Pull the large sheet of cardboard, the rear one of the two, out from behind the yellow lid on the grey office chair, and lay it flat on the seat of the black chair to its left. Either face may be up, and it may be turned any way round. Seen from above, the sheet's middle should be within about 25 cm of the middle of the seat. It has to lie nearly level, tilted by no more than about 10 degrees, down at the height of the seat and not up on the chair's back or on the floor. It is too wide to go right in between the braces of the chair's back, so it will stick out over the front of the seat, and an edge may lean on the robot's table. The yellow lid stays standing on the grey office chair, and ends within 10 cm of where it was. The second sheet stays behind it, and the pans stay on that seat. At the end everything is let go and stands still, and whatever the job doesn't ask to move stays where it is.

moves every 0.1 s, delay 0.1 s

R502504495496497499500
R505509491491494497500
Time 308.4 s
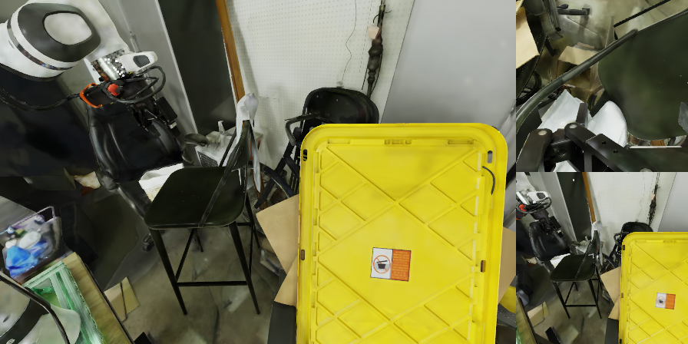C535 R432565385525597505413521544087e363472278

R508515484485489495500
R510520480480486494500
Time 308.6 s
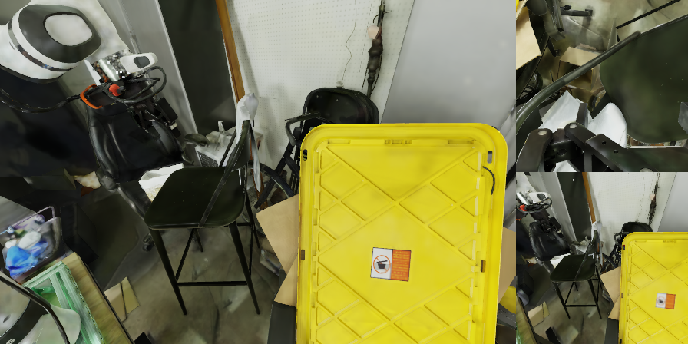C535 R433567383527596503412523541087e363472279

R512522478478485494495
R514523477477485494495
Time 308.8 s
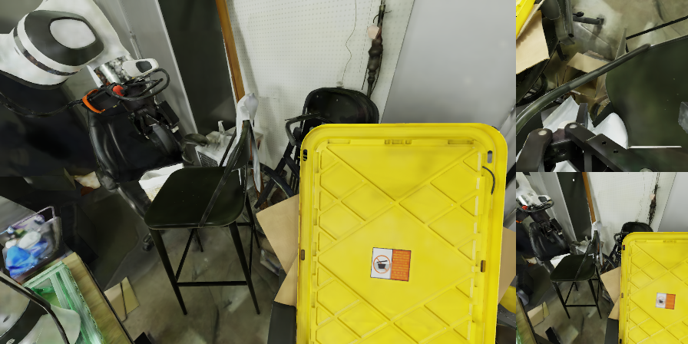C535 R434570381530595496410530532086e364472280

R516524476477484494494
R518524475477484493500
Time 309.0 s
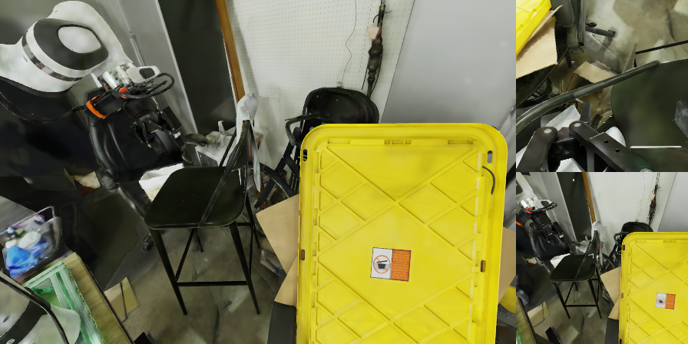C535 R435573377534593488409536522081e365471283

R518525475476484493500
R518525475476485493500
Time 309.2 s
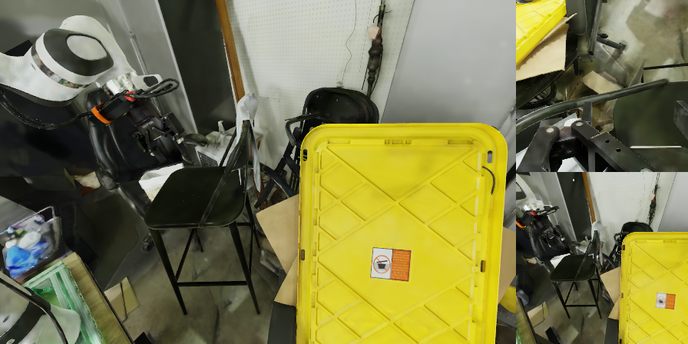C535 R437577374539590481409541510079e366471285

R518525475476485493496
R519525476477485493500
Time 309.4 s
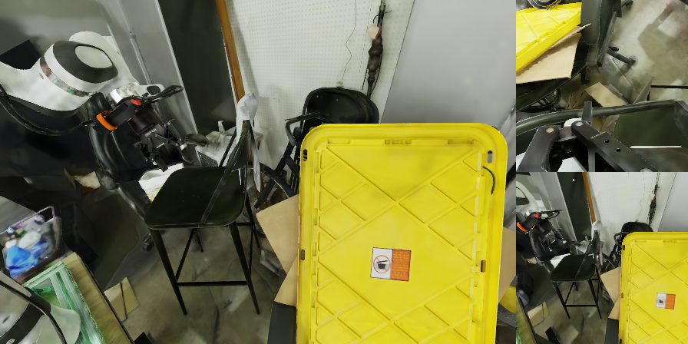C535 R439581370544586475411545498079e368471288

R520526476477485494494
R520526476476485494500
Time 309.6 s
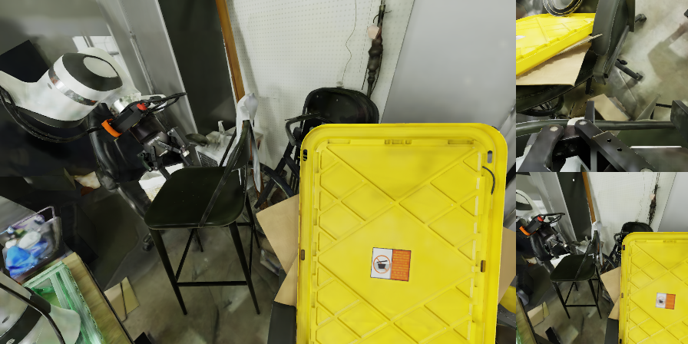C535 R441585367549581469413547486075e370471291

R520526476476485494495
R520527477476485493500
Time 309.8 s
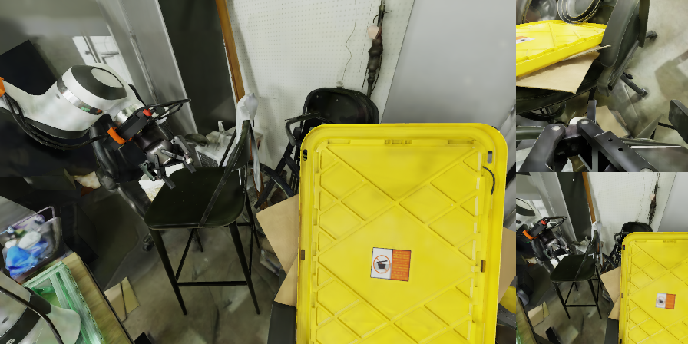C535 R444589363555576464416548474072e372471295

R520528478477485493500
R520529478477486493500
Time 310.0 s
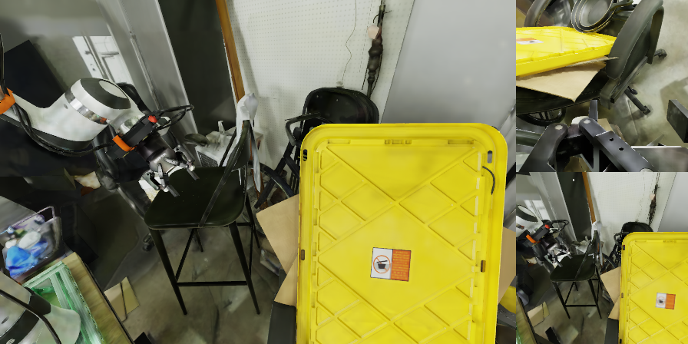C535 R446594360560569461421547461069e375472299

R521530479477486493500
R521530480478487493500
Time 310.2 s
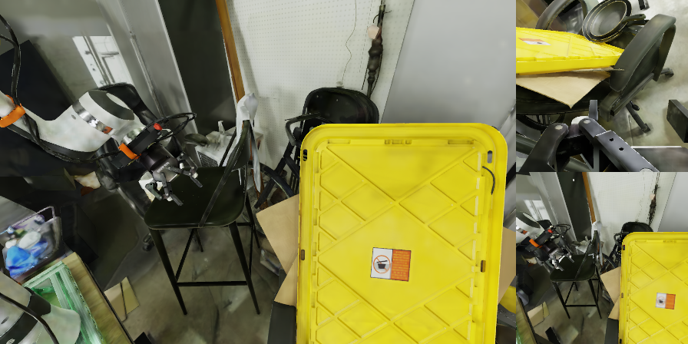C535 R449598357566563458426544449069e378472303

R521531481478487492493
R522532481479487492493
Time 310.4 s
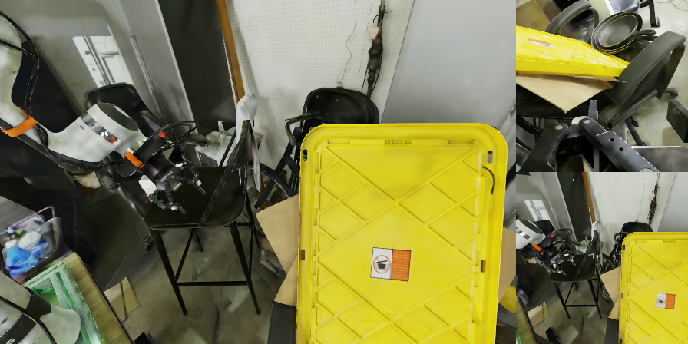C535 R452602353571555457432540439068e382474308

R522534482479487492493
R522535483479487492500
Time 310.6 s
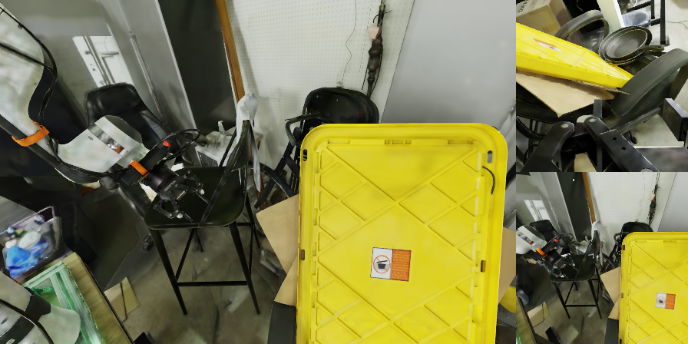C535 R454607350576548457438535429062e387476313

R523535483479487492500
R524536484479487492500
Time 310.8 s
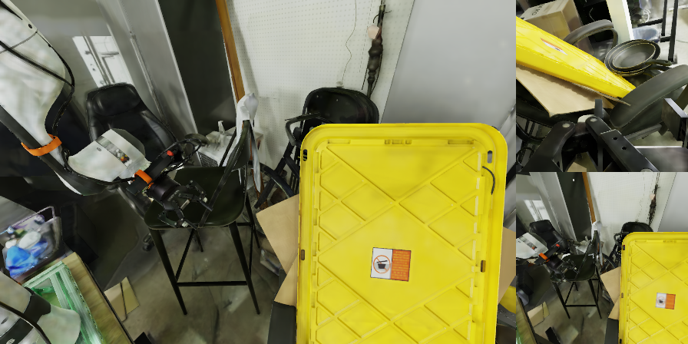C535 R457611348581540458445528421061e391479319

R525536486479487492495
R525536488479486491495
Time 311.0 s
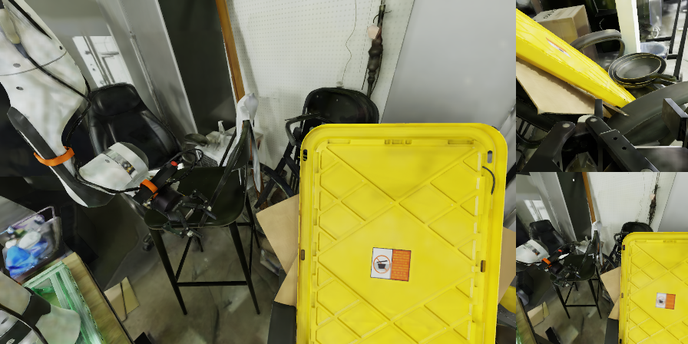C535 R460616344585533460452520415060e396484325

R526537492479486491494
R527538494479486491500
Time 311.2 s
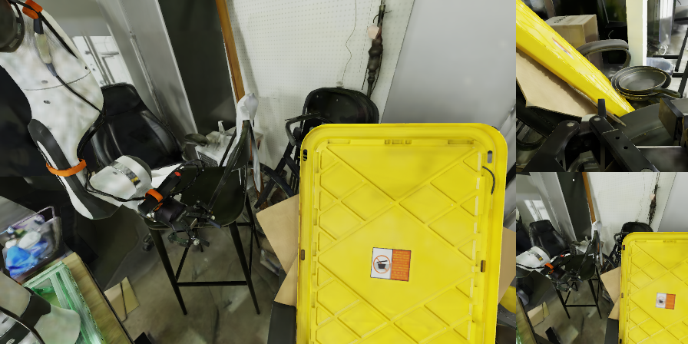C535 R463621342589526463459511409055e401489330

R528539496479486491500
R530539497479486491500
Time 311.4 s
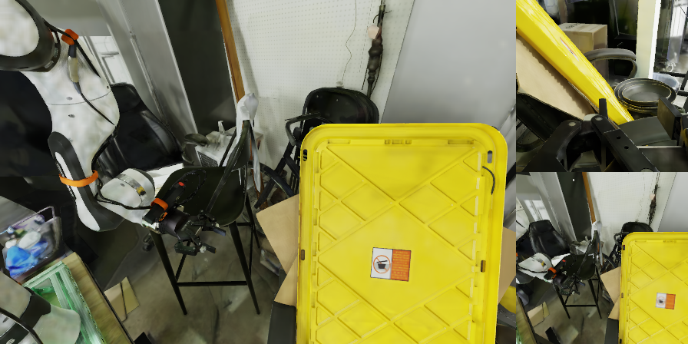C535 R467626340593519468467503406053e405496336

R532539499478486491495
R533538501477487491495
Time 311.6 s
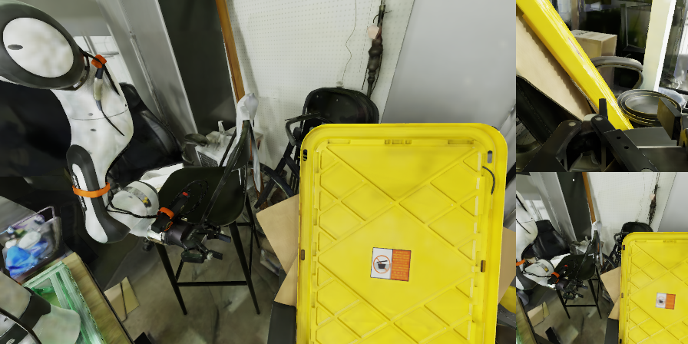C535 R470631339595513473473494404052e408503342

R535538505476487491494
R537537509476487490500
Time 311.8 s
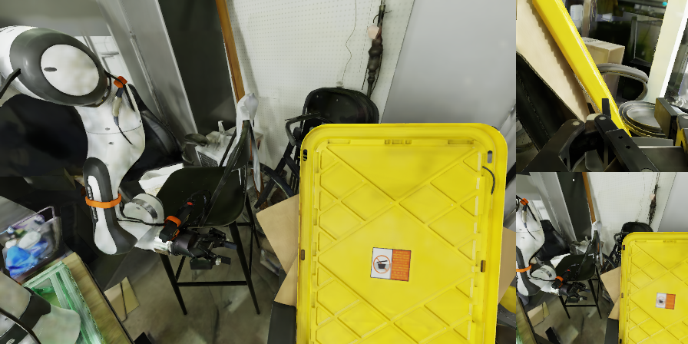C535 R475636338597507478480484403048e411512347

R528528510483490492500
R527524513485492493500
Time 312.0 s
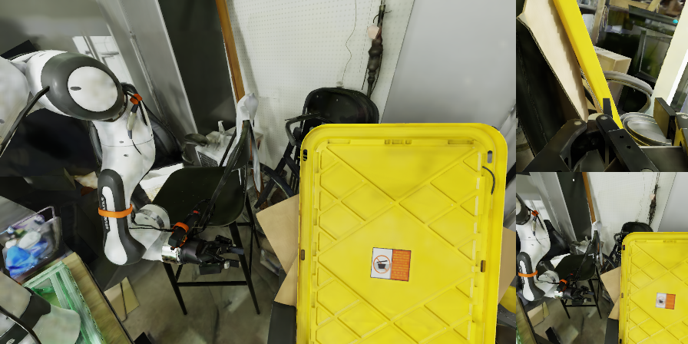C535 R479641338599502484485474405046e412520351

R525519516487493494500
R525515518487494494500
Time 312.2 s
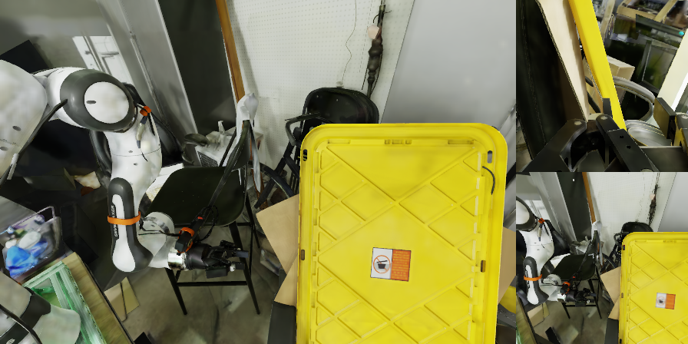C535 R482645339599499487487468406046e413526353

R521511515490495494500
R518509514492496495500
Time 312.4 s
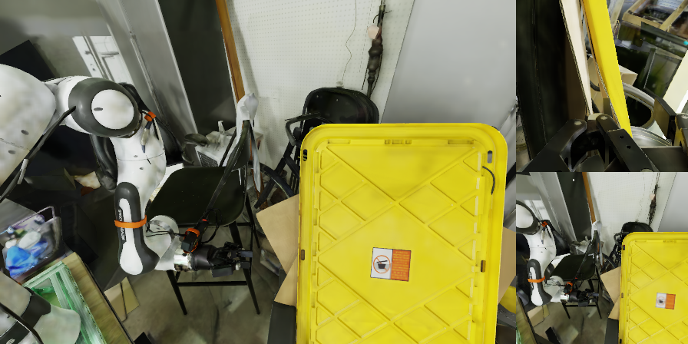C535 R485647341599496490489463408046e413530355

R516507513494496496500
R514505513494497496500
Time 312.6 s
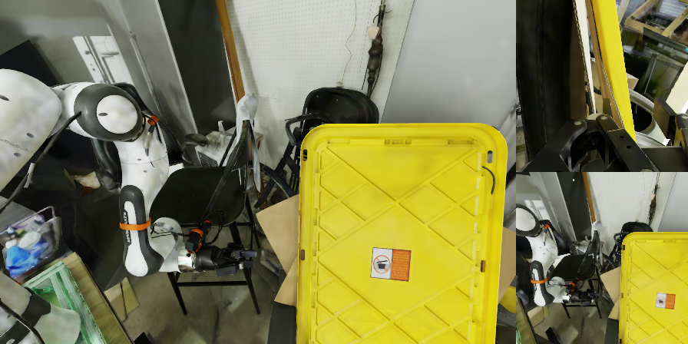C535 R487649342599495491490460409046e414533355

R513503512495497496500
R512503511496498496500
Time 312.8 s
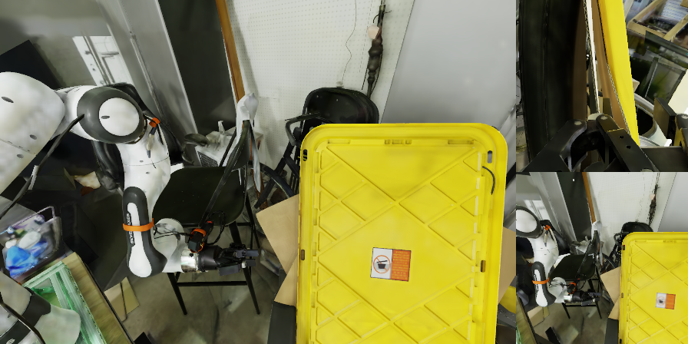C535 R489649344600494493491458410046e414534356

R512503511496498497500
R512503511496498497500
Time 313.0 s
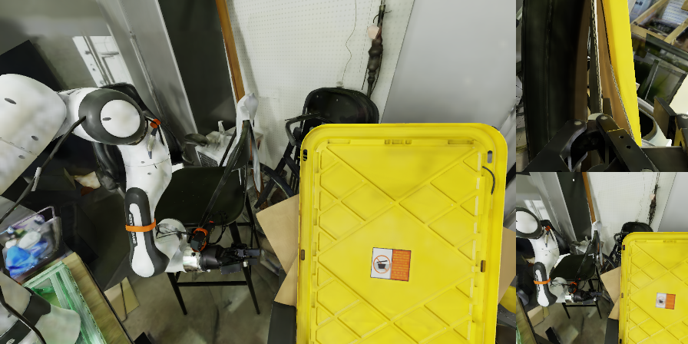C535 R490650345600493493491457410046e414535356

R511503510496498497500
R508502507497498497500
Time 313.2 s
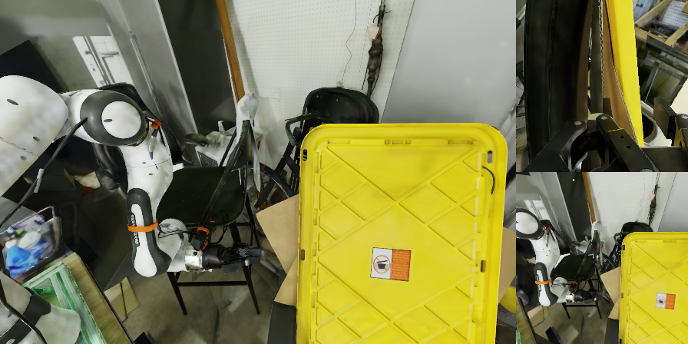C535 R491650346599492494491455411046e414536356

R506502505498498498500
R505501504498498498500
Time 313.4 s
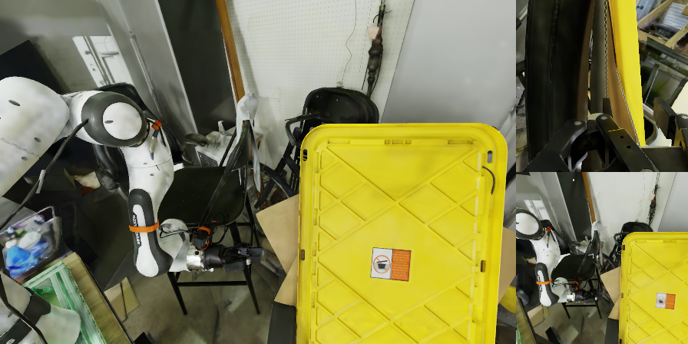C535 R492650346599492494491455411046e414537356

R504500504499498498500
R505500505
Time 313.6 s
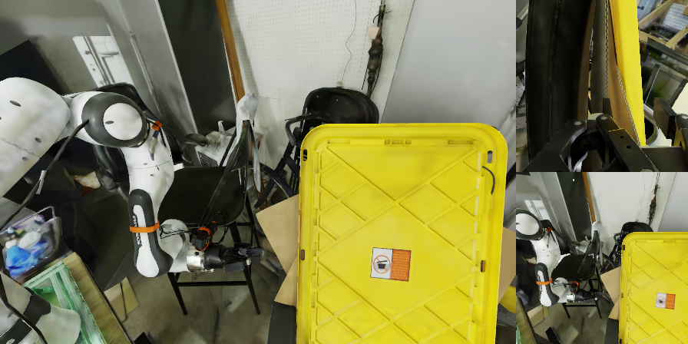C535 R492651346599492494491454411046e414537356

R504500504
R502500503
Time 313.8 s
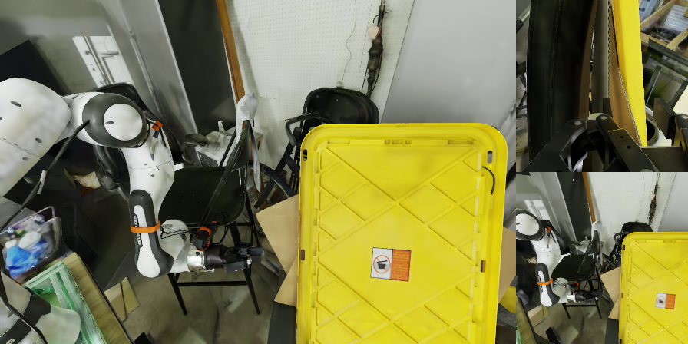C535 R493651347599491495491454412046e414538356

hold
hold
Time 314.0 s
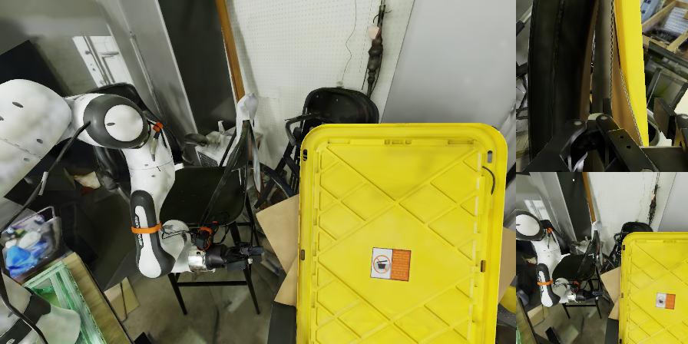C535 R493651347599490496491454412046e414538357

hold
hold
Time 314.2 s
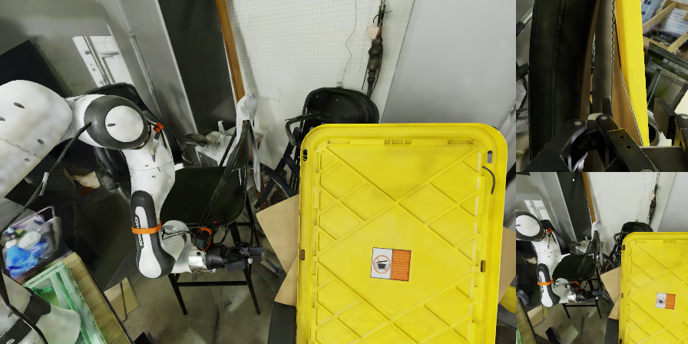C535 R493651348599490496492454412046e414539357

hold
R511500502
R521501504
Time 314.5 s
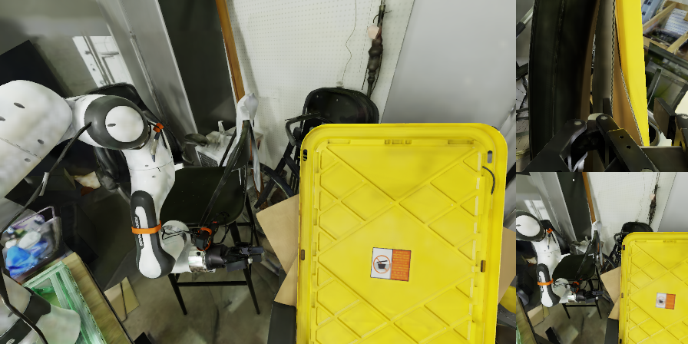C535 R493651348599490496492454412046e414539357

R531501505
R536504504
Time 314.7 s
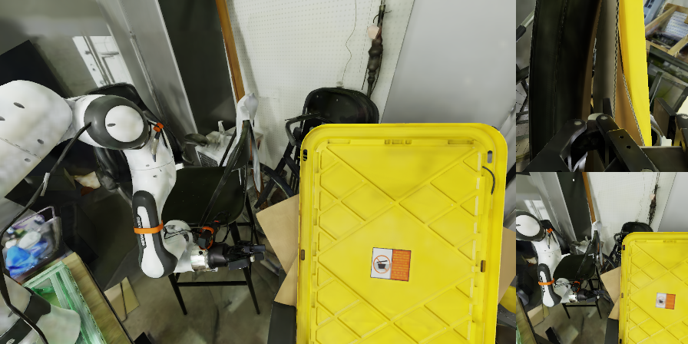C535 R496650349599488497492454412046e414539357

R528507500500502503500
R526508498500503503500
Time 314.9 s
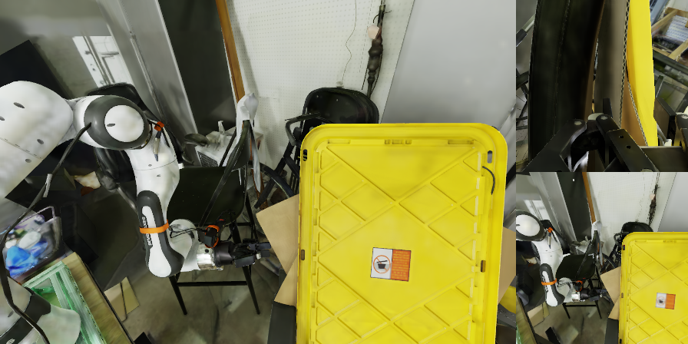C535 R500649350599487498492454412046e415539356

R524508496501503503500
R522508497501502504500
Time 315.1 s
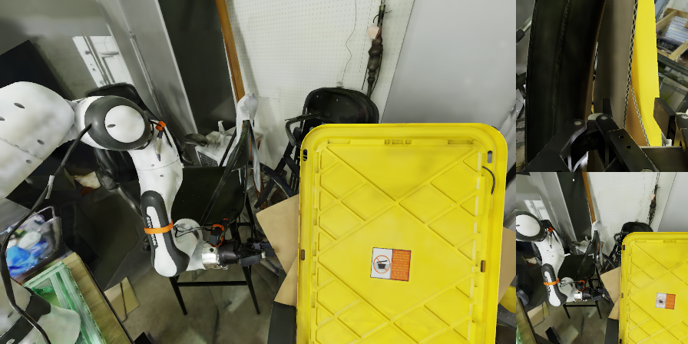C535 R504648351599487497491453412046e416539356

R521508496501502504500
R518508496501502504500
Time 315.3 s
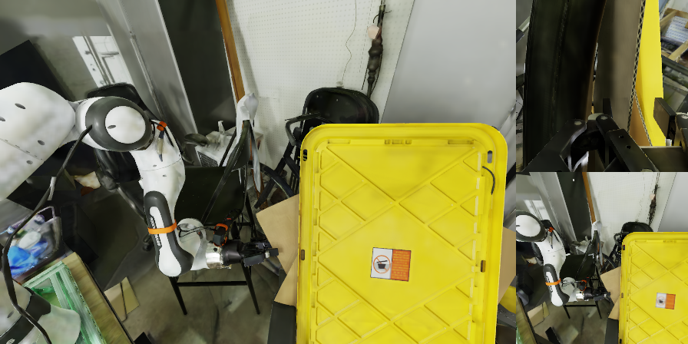C535 R507648351599487497491453412046e417540355

R516508496501502504500
R514508496501502504500
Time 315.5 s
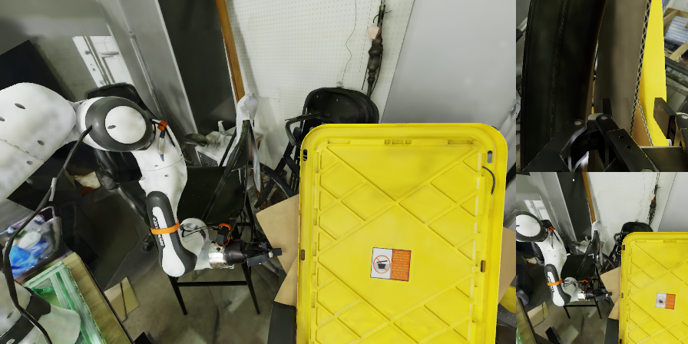C535 R509648351599487497491453412046e417540355

R514508496501502504500
R513508496501502504500
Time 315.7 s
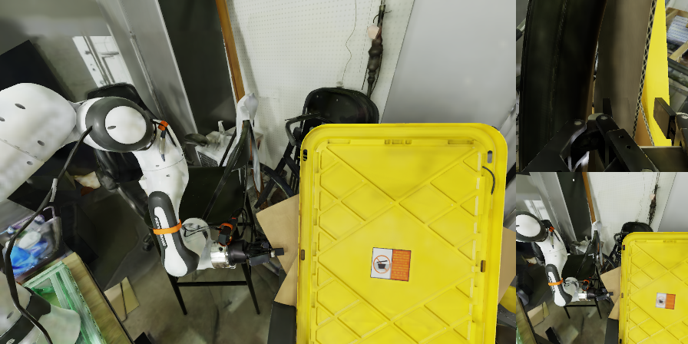C535 R511648351599487497491453412046e418540354

R513508496501502504500
R510508496501502503460
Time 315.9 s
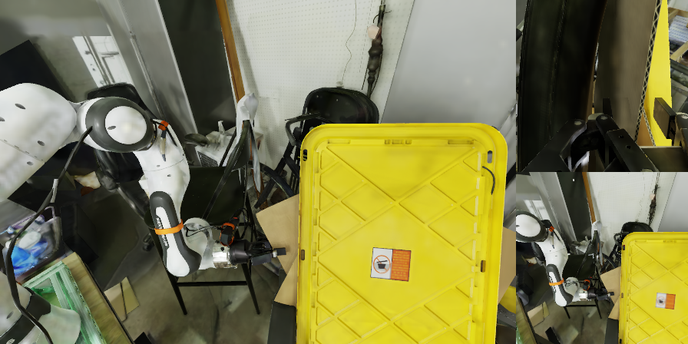C535 R512648351599487497491453412046e418540354

R508508495501502503460
R505509496501502504460
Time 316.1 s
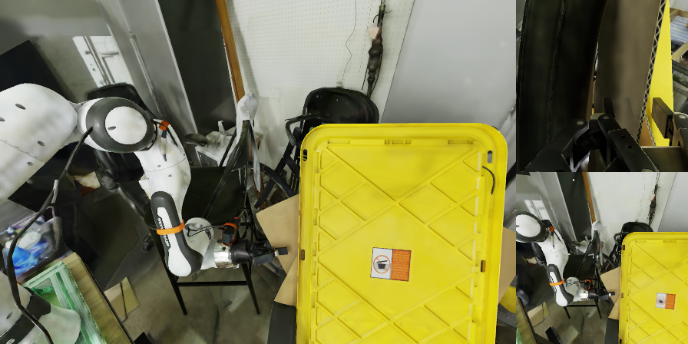C535 R513648351599487497491454412038e419540354

R504509496501502504466
R504508496501502504476
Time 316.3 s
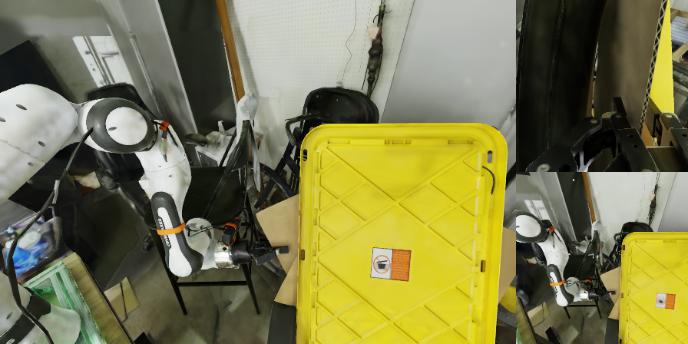C535 R513648351599487497491453412019e419541354

R504508496501502504485
R504506495501502503494
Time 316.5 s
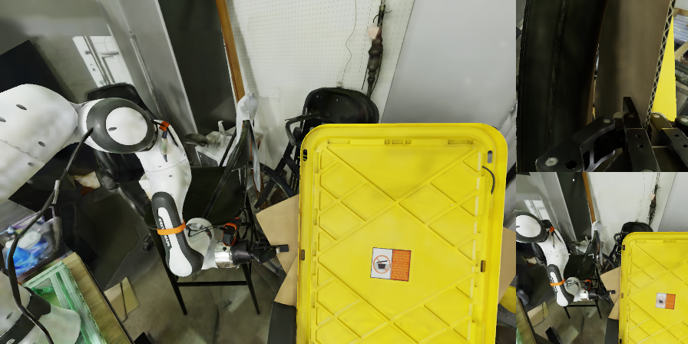C535 R513649351599487497492453412004e419541354

R503505494501502503500
R503505493501502502500
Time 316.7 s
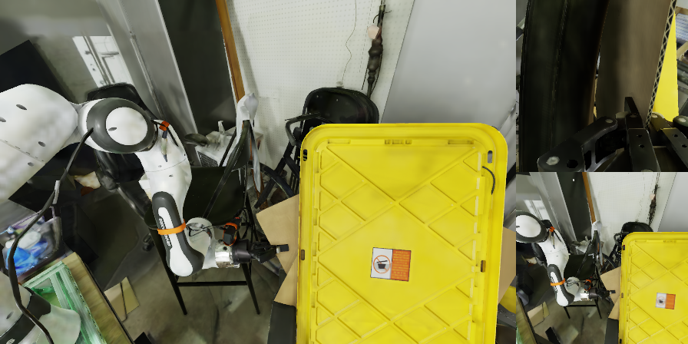C535 R514649351599488497492454412002e419541354

R503504493500502502500
R502504493
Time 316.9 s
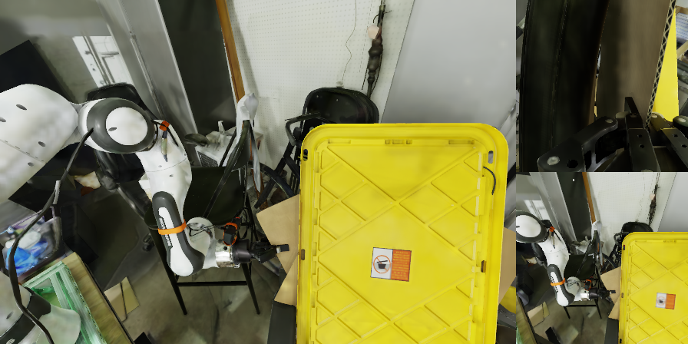C535 R514649351599488497492454412002e419541354

R502504493
R502504493
R502504493
R501503493
R501503493
R501503493
R501503493
R501503493
R501503493
R501503493
R501503493
R501503493
R501503493
R501503493
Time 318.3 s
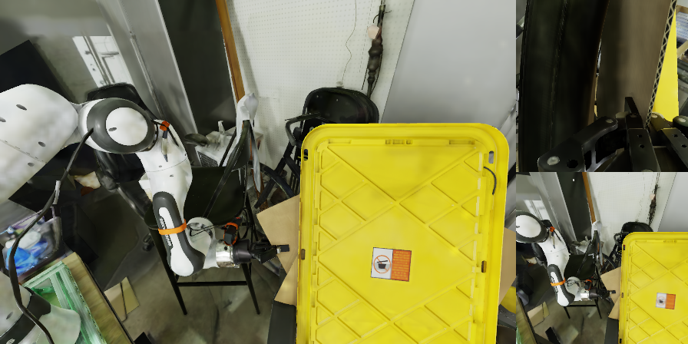C535 R514650351599489497492453412002e419540354

R501503493
R501503494
R496499491501501502497
R491496489501499502497
R484490487502498503497
R477484485502497504497
R469475487503497504497
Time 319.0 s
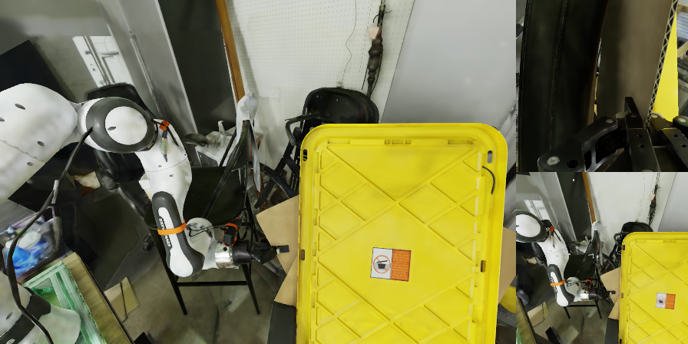C535 R513650350599490498493453412002e419539353

R463466491503496504497
R457456498504497504497
